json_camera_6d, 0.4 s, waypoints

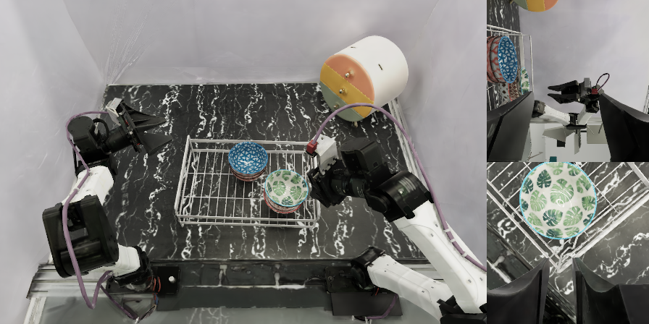R 183 67 816, -50 -4 86, 69 -61 37, 26. L -210 -88 854, 84 -47 27, -3 -54 -84, 71. Camera 960, -2 -52 -85
{"right": {"position": [0.183, 0.067, 0.816], "rotation": [-0.515, -0.788, -0.339, 0.694, -0.615, 0.375], "gripper": 0.026}, "left": {"position": [-0.210, -0.088, 0.854], "rotation": [-0.539, -0.703, 0.464, -0.025, -0.537, -0.844], "gripper": 0.071}}

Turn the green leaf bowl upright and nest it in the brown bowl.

{"done": true}
